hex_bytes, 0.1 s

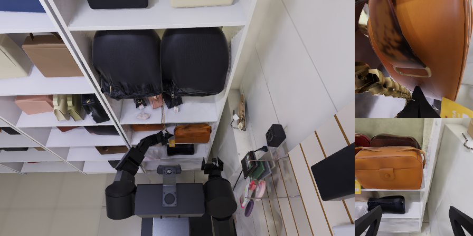R 183 1232 434, -2 34 94, 100 0 2, 84. L -67 1373 667, 85 35 41, 31 31 -90, 0. Camera 1446, -2 86 51, 100 2 0

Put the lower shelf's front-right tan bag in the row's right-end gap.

80080080080080080026582D8708197768327ACFFF
